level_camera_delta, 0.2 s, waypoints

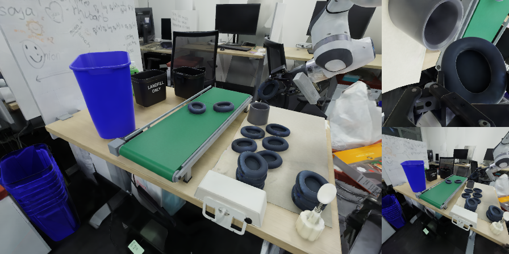R 360 296 817, -56 58 59, -70 -71 3, 76. Camera 465, 0 53 85, 100 0 0

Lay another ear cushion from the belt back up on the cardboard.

R523495506523485487479
